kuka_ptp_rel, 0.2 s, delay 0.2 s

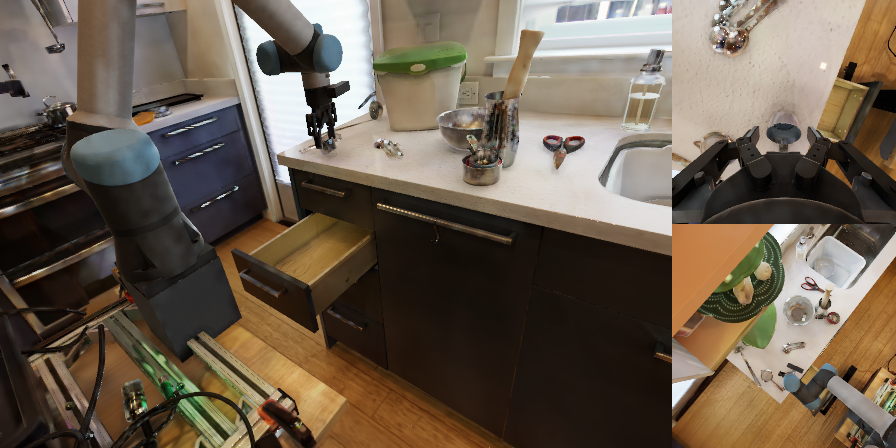R joints -183 -65 109 -134 -90 71, 566 99 43, 0 0 -100, -96 -26 0, 75. Camera -165 -643 369, 60 62 -51, 65 -74 -13

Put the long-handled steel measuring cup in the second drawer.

PTP_REL {A1 0.00, A2 0.32, A3 0.21, A4 -0.54, A5 0.00, A6 -0.01}
GRIP(74.7)
